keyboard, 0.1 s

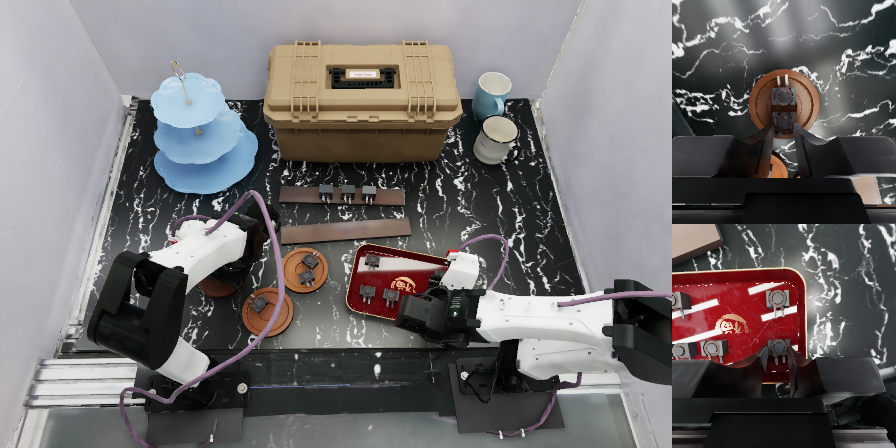R 219 918 320, 17 71 68, 97 0 -25, 31. L -232 913 391, -54 82 19, 32 0 95, 30. Camera 946, 0 87 49, 100 0 0

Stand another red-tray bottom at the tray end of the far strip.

R> r7 w1 i1 q1 x11 L> x11
